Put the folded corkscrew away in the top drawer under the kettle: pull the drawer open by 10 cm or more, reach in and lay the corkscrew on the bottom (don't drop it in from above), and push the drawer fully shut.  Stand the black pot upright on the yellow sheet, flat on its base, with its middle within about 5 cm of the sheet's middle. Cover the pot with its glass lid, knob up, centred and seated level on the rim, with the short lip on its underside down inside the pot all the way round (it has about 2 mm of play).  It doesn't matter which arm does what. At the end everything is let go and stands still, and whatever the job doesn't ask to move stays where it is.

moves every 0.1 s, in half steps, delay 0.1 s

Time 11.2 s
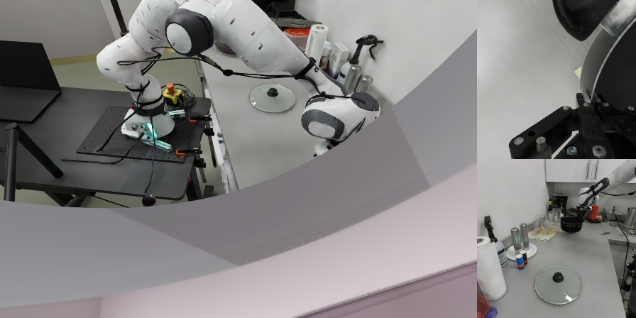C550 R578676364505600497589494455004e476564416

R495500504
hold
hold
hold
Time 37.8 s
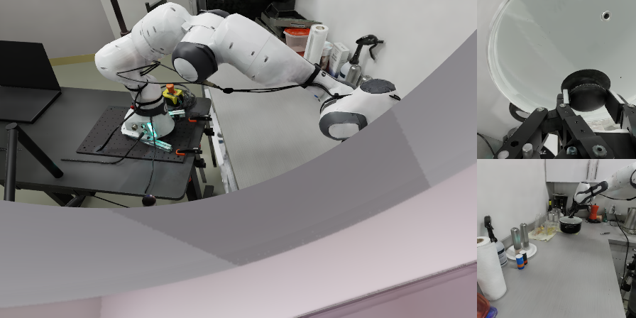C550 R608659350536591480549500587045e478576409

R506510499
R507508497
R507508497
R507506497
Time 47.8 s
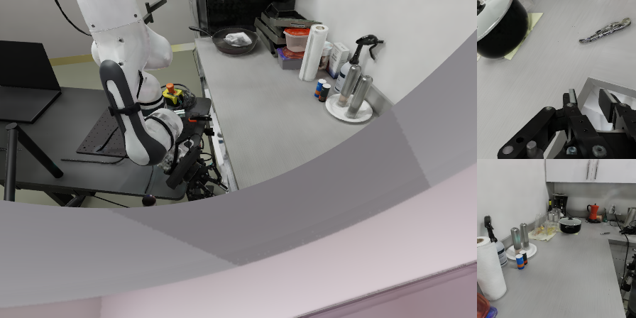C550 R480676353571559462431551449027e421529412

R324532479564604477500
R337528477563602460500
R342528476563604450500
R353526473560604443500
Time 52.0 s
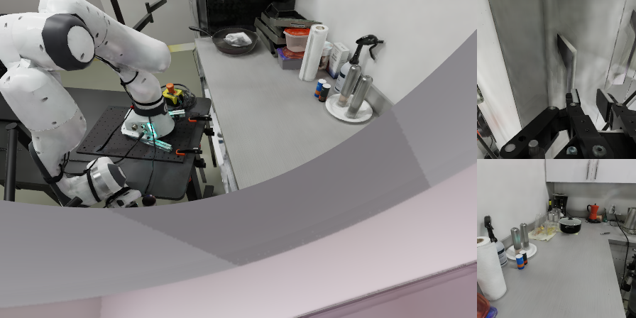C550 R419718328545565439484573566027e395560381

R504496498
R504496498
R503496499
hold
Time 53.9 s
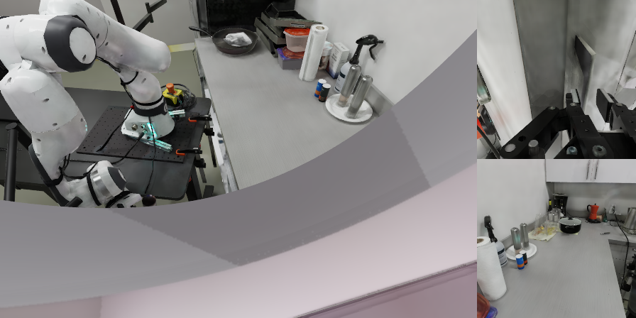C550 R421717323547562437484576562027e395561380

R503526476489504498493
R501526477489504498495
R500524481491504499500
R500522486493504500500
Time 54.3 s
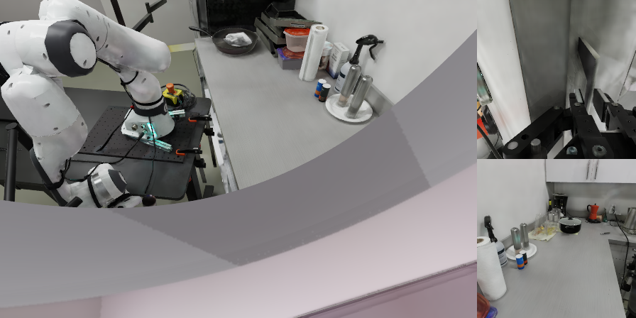C550 R422718321547560435485578561020e395563379

R498518489494504498500
R498516489494504498500
R499516490494504498500
R498516492494504498500
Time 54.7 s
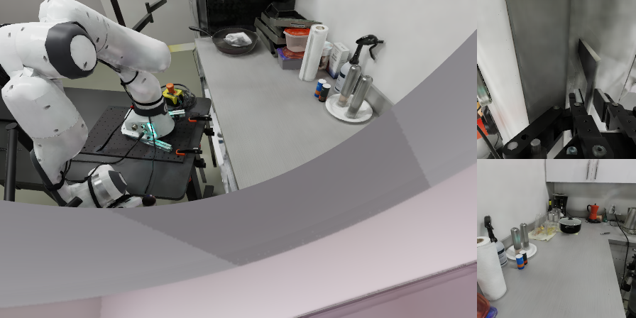C550 R422718320547559435485578560020e395564378

R497516493496504500500
R495512492
R494506494
R494500494
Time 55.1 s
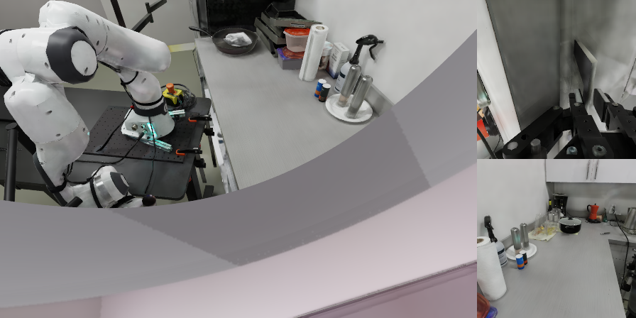C550 R422721320547558433486579559020e395567377

R496496495
R496494495
R496494495
R496494495
R496494495
R496494495
R496494495500502500480
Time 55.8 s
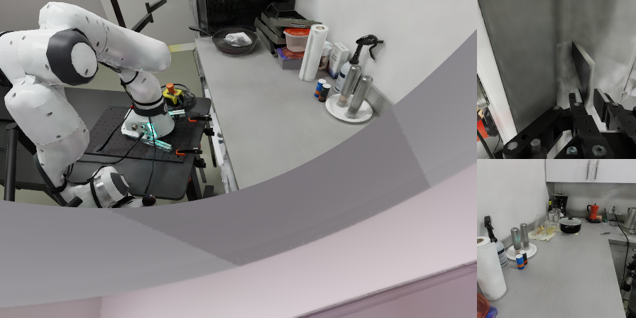C550 R422721320547558433486579559020e394567377

R496494495500500500480
R498496496500500500482
R501498503500500500490
R501498503500500500490
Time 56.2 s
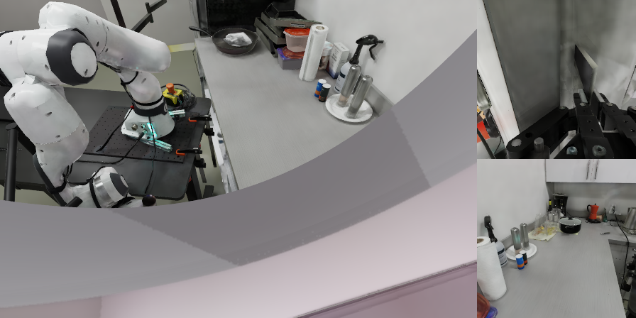C550 R422721319546558433486580559011e394567377

R501498503500500500490
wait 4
R498498515507496500490
R495498527514492497490
R492498542520488494490
R490498557529484492490
R485498576535478489490
R481498590540474485490
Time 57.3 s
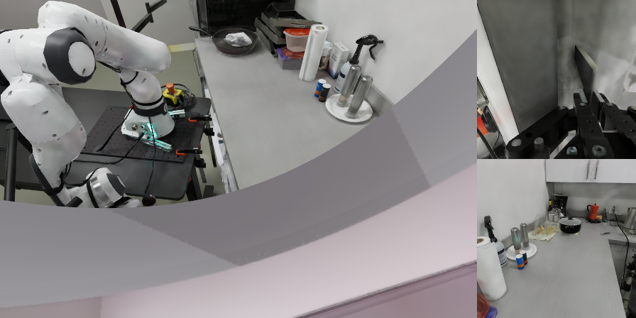C550 R421721322553560440485576563011e393566378

R479498600546474484490
R477498606548476483490
R477498606549480486490
R477498606549480486490
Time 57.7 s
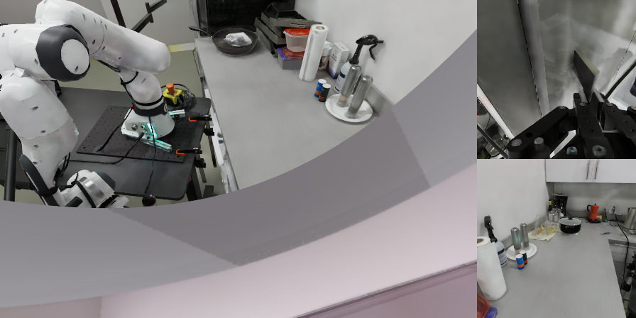C550 R419721332565564459482565574010e390565379

R476498608549482486490
R477498611550484484490
R480500603546486487490
R481500594541488488490
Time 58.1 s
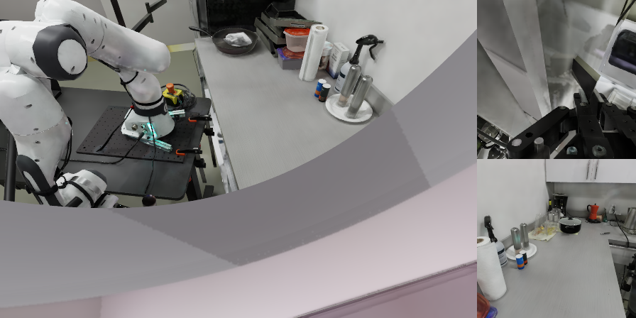C550 R417720341572565476480553582010e389564380

R486500571531492492491
R490500553522496495491
R494502536515498498491
R496502528513500499491
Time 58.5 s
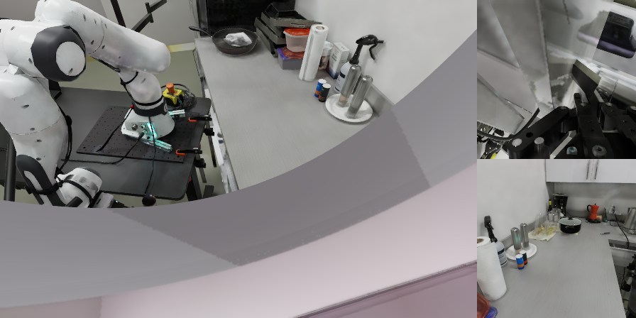C550 R415720348575564485478545587009e389564380

R496502528513500499491
R496502528513500499491
R496502526510500499491
R498502522507498500491
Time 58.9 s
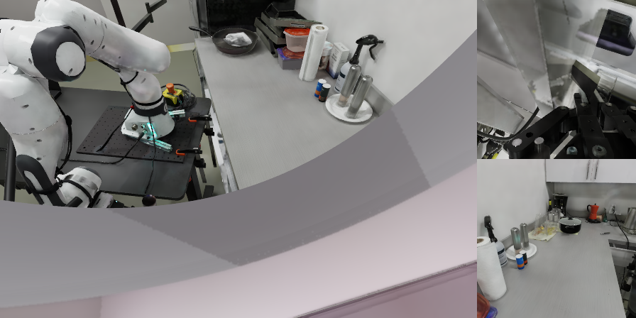C550 R415720349575564487479543588009e389564380

R498502518507498500491
R499502516
R500502512
R501502510
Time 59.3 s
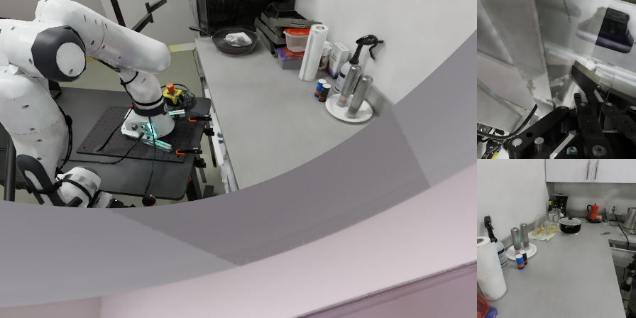C550 R415720350576564488479542588009e389564380

R499502509
R500502504503500502515
R500500500503500502515
R500500500503500502515
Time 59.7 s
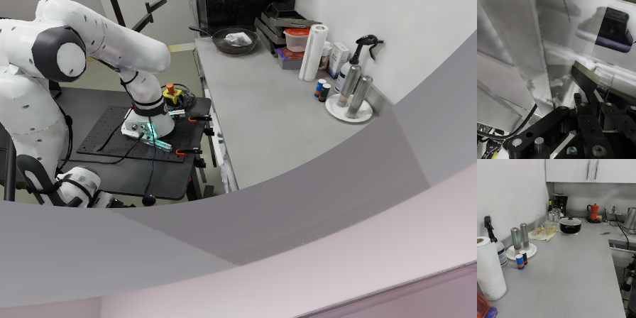C550 R415720352576564489480540589017e389564380

R503498492497498501507
R505498484494498501500
R505498484493496500500
R505498484493496500500
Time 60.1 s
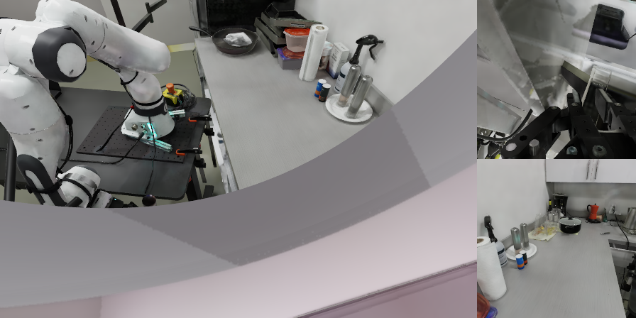C550 R414720352576565490480538590024e389564380

R505498484493496500500
R505498484493496500500
R505498484493498500500
R505498484493498500500
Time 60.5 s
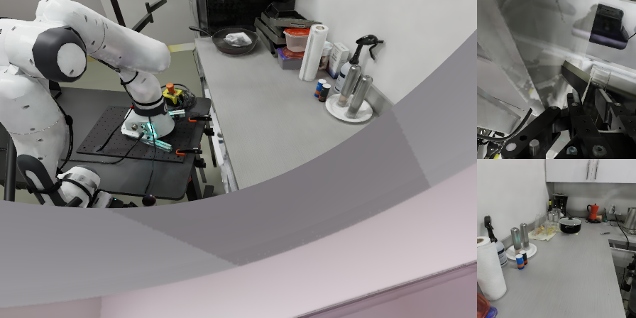C550 R414720352576565490479538590024e389564380

R505498484494498501500
R505498484
R504498486
R504498486
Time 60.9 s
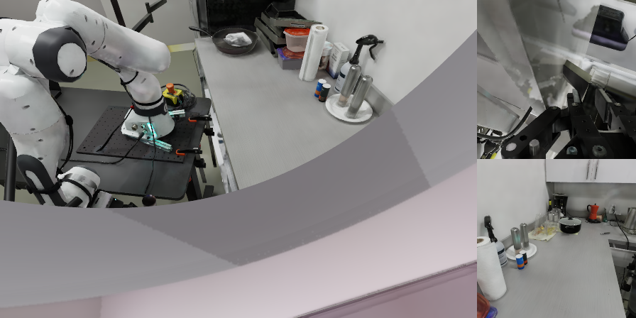C550 R414720352576565490478540589024e389564380

R494486487
R483472489
R478462493494500501500
R474456500493498503500
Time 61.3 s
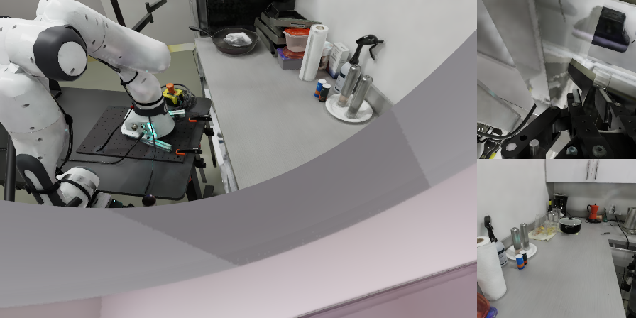C550 R414718349575565489477541588024e390562381

R479456508481490507500
R484452511467482510500
R490440512442466520500
R494430513422456529500
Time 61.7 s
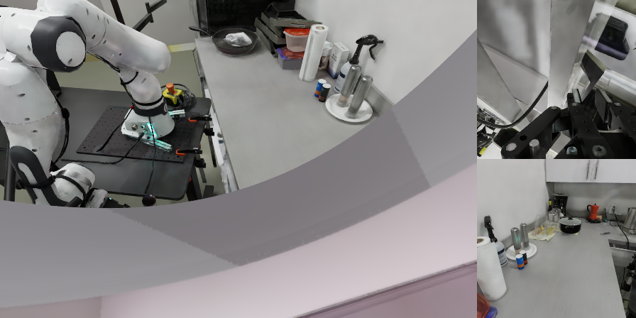C550 R412713348574566487466553578024e391557384

R499420516405448537500
R505418522402444539500
R502434530426458531500
R506442535429460530495
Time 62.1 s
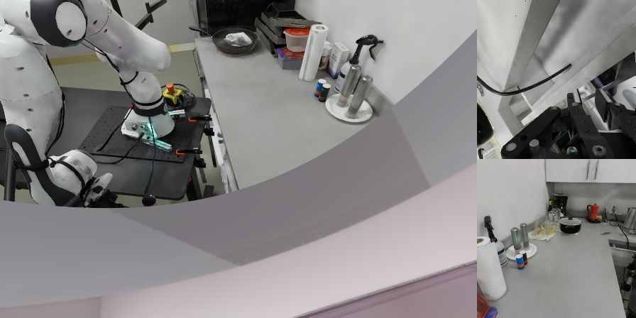C550 R413704346569568475443572539024e393548390

R509448534429460530495
R521448537432454525494
R531446541442452520500
R561438546445442515493
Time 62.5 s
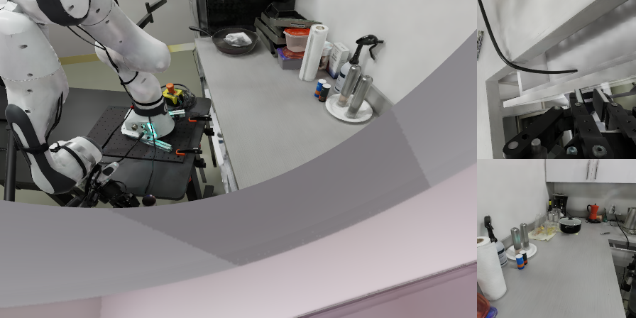C550 R417696348567567467428568491017e396541397

R588432548446432511495
R598440550452434508493
R597452549460440508500
R576468544468446513500
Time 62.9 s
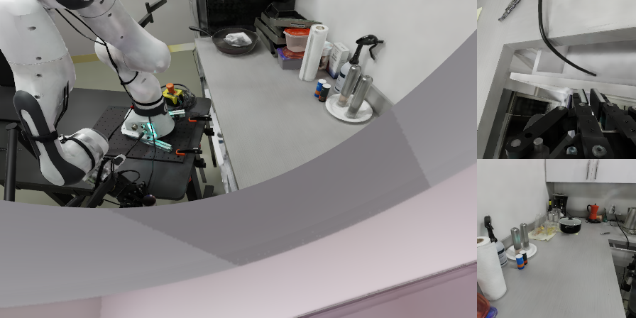C550 R430688351573562472434557451009e400536402

R558480539472450518500
R551490535471438531500
R552496533465426544500
R566498527456412555495
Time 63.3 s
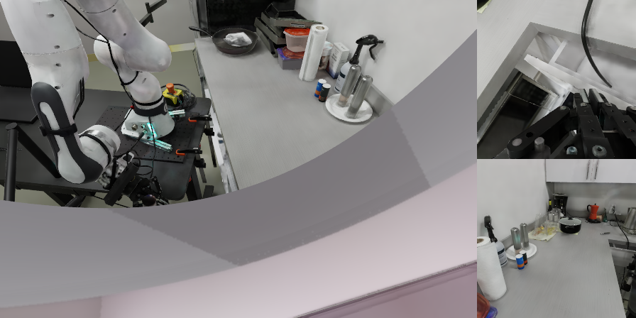C550 R439686354574565482445542428009e406533405

R577500520449402562495
R580504515446396567494
R579508510443392568500
R570514502444392566500
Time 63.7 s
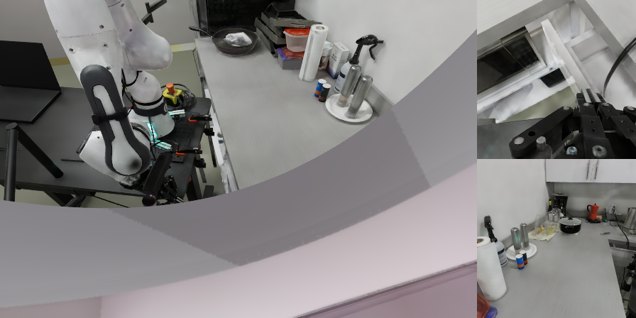C550 R454686355553585496489502401002e418530410

R563520495446392563500
R552528488457390549500
R546538484469388537500
R536550478481386530498
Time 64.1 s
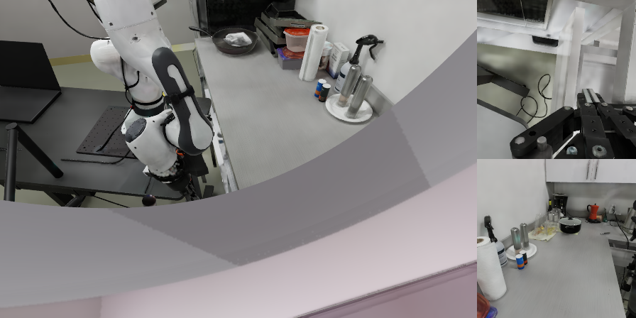C550 R466686355532595496542482411002e428530412

R524558470486388529498
R521564466488388530498
R524566470491386530498
R527566472491386530498
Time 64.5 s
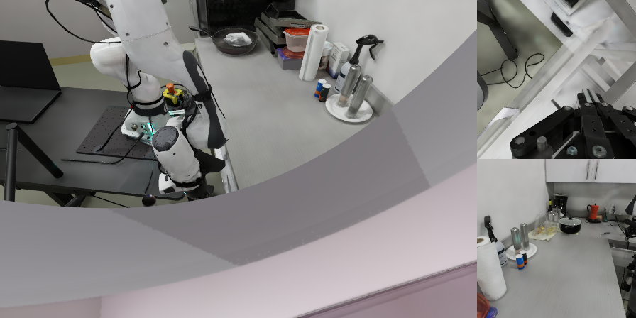C550 R474690351517599500590485460002e436534409

R525564471491386530498
R517558473493404526498
R508552477495420523498
R495542482499450516498
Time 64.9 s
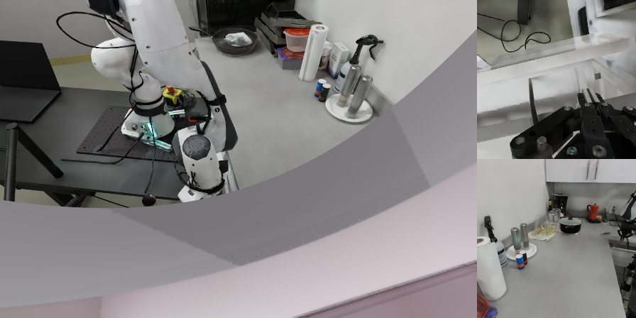C550 R481696348505600499599495512002e443539406

R482534487501474513498
R475526491504488509498
R473522495505494508498
R473520497505496508498
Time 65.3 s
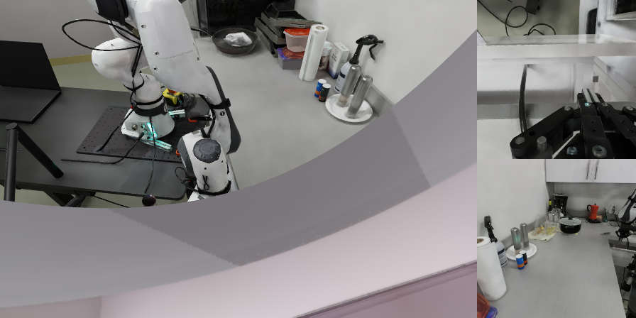C550 R482697346503600498597497522002e446541405

R474520500505498508498
R478518498504500505498
R487514499
R496508500
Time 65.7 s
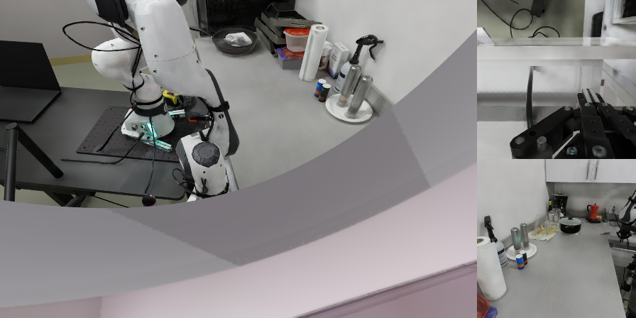C550 R479699346500600500597500523002e446542404

hold
hold
hold
hold
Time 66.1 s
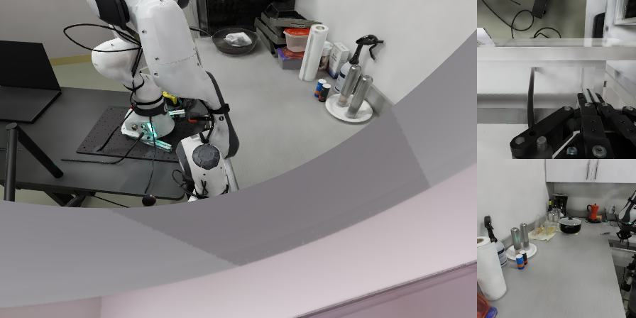C550 R479700346500600500597500523002e447543404

hold
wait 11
R499514502
R499530502497500501498
R498548499
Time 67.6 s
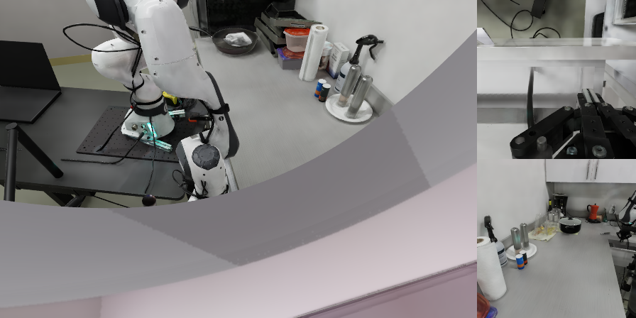C550 R479700346500600500597500523002e447544403

R498564499496500500498
R502574494494500498498
R504578490492500497498
R503570495492500497498
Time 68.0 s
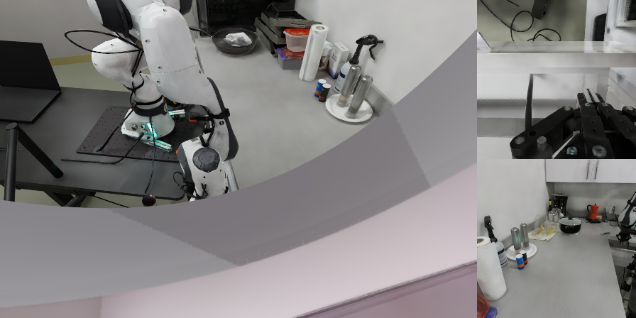C550 R478707347500600500597500524002e448547401

R503560499494500498498
R501542510
R499530516
R495520530
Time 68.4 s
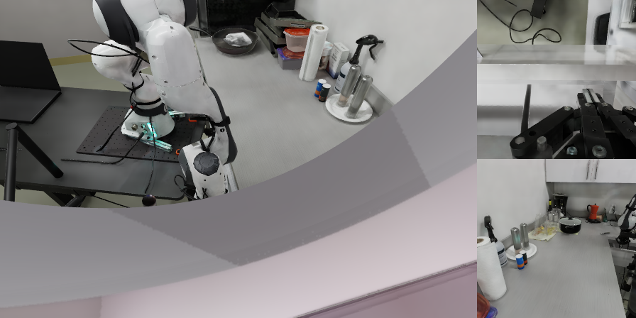C550 R478712349500600499597500524002e450550398

R491514544498502499498
R484512566502502501498
R480508580504504500498
R474506604510504504498
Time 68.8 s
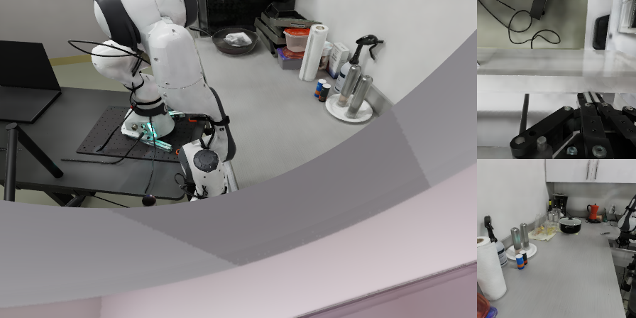C550 R478713353501600499597500525002e450550399

R468506624514504504498
R465506637516504505498
R466504639516504505498
R466504632516506505498
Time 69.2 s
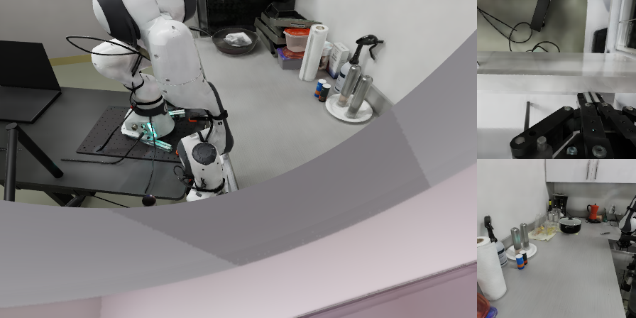C550 R475714366499600504597499526002e450548400

R468502622514506504498
R475500588510506504498
R482498555503506502498
R487496527500506500498
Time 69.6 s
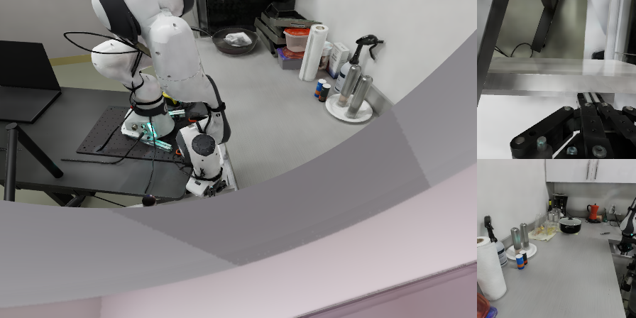C550 R472714380497599511596500526002e449546402

R494494510497508501498
R497494501496508500498
R498494499496508500498
R498496499496506500498
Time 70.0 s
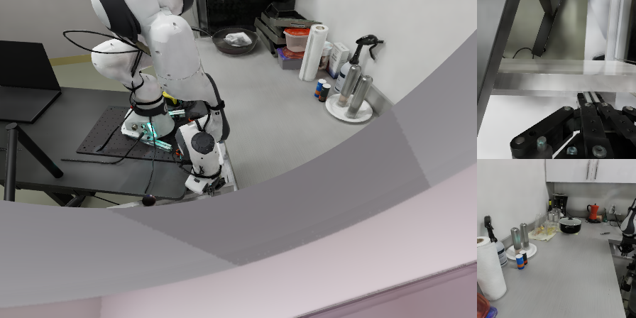C550 R471714381497599511597500525002e449546402

hold
hold
hold
hold
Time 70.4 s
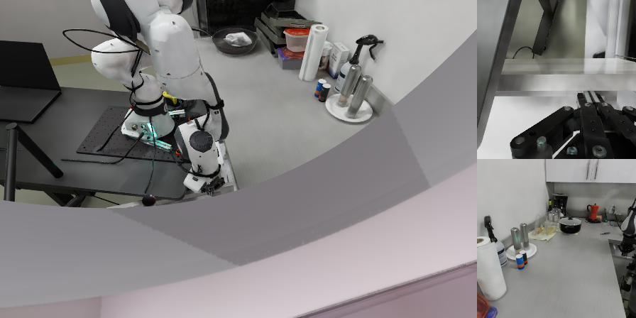C550 R470714381498599510597500523002e449545403

hold
hold
hold
hold
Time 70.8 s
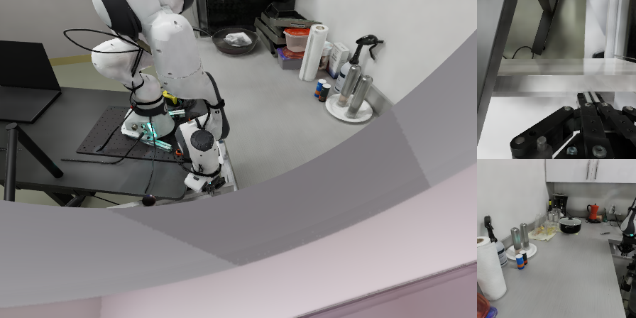C550 R471714381498599510597500523002e449545403

hold
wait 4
R502488489
R505474477
R510444473
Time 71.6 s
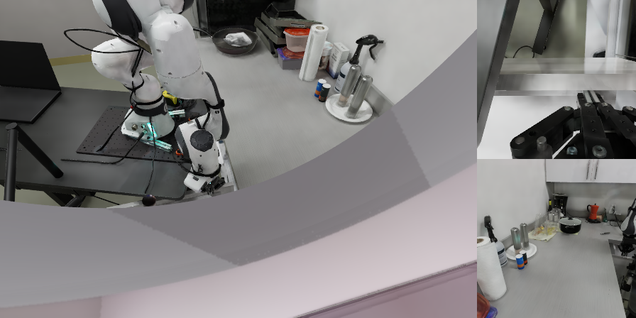C550 R471713380498600509597500523002e449545404

R513416475
R519392477
R522376481
R527388477502504501498
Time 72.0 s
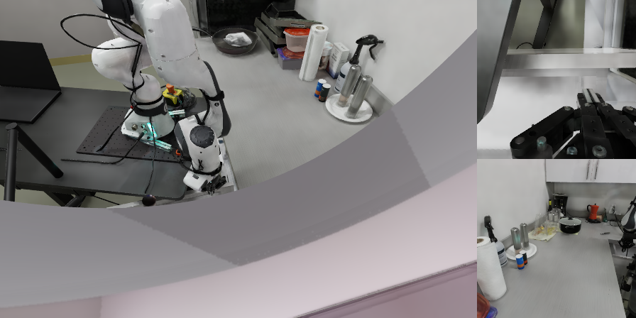C550 R474701375498600509597500522002e444537411

R528404471502510501498
R538436448501522503514
R550460425500532504512
R570478390497546505523
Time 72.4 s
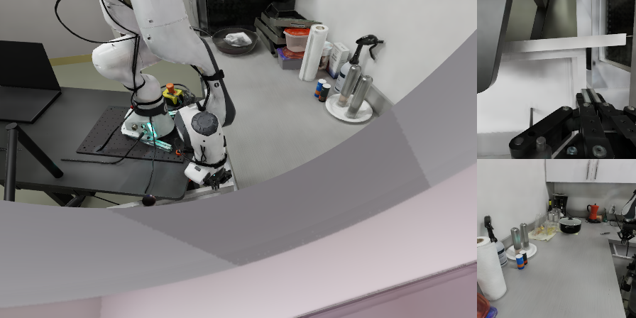C550 R480688370501600509599498512013e440531418

R587490366496554507514
R598500349496560507526
R603510341496562510518
R606516337496564510525
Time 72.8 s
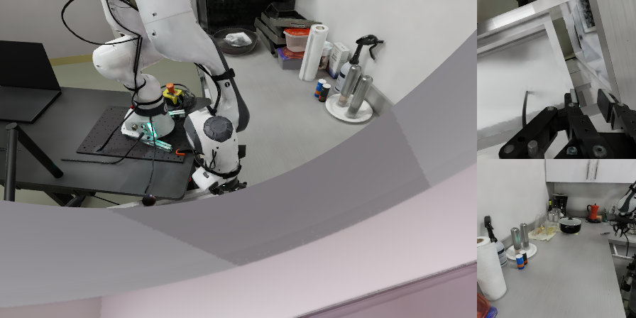C550 R493682352503600505598498482038e444535415

R607520336496564510516
R605522339497564508526
R602522342497562508519
R585526367498552506516
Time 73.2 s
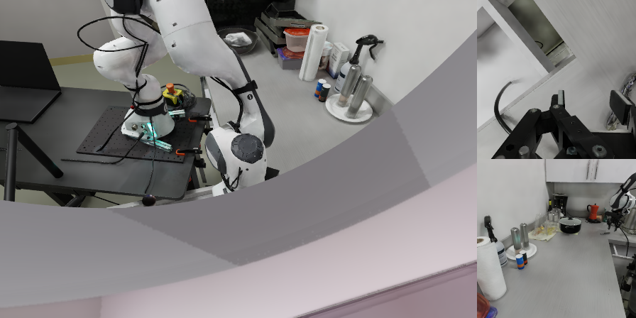C550 R509679331502600501587498451065e453544409

R569528387498542506508
R541532424501526506505
R521532452501514506500
R504530472504508505500
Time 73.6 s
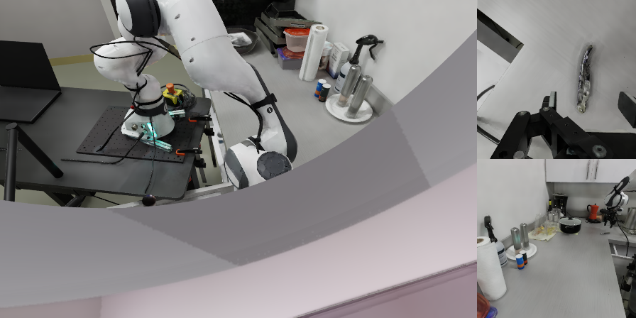C550 R518680319502600499578498438073e459552405

R497526482504504505500
R492522486504502505500
R491520487
R493520489
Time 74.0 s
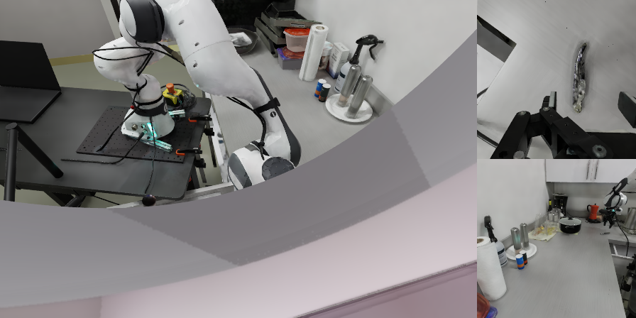C550 R518681318500600499578499437073e461555403

R496516491
R499510494
hold
hold
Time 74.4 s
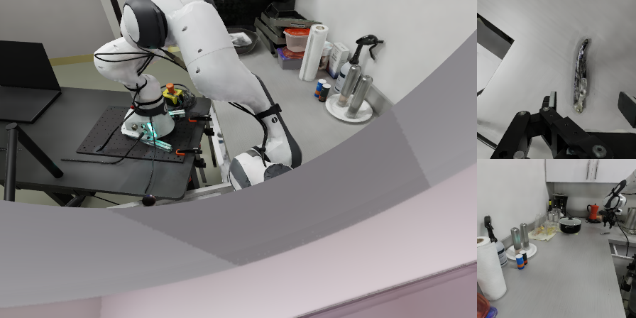C550 R518683316499600500578501437073e462557402

R497494501
R499494502
R498496503
R500496504
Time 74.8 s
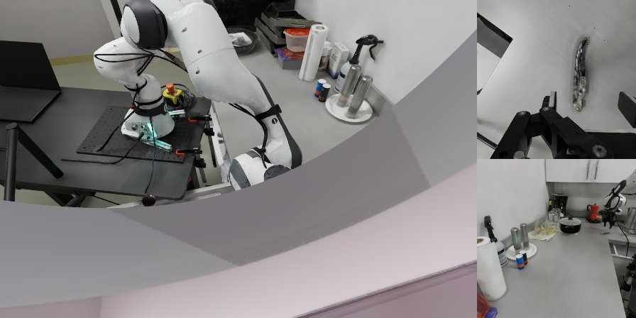C550 R517683316499600500577501437073e462558402

R500496507
R500496507
R500496507
R500496504
R498496503
R498496503
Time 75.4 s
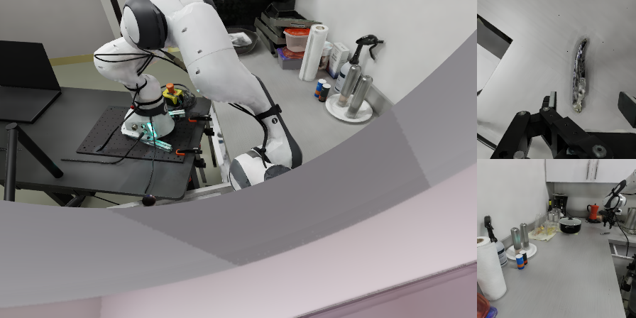C550 R518683316499600500577501437073e462558402

R498498503
R497498505
R495500504
R495500504
